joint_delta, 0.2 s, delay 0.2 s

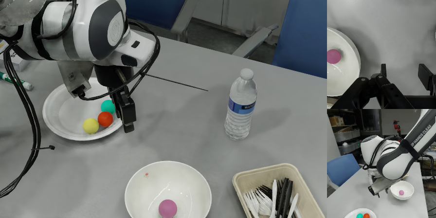R joints 7 24 7 -116 -16 135 56, 576 116 136, -2 -14 -99, 51 85 -13, 52. Camera 105 -353 835, 56 43 -71, 61 -79 0

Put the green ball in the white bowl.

R614723522853433305413499
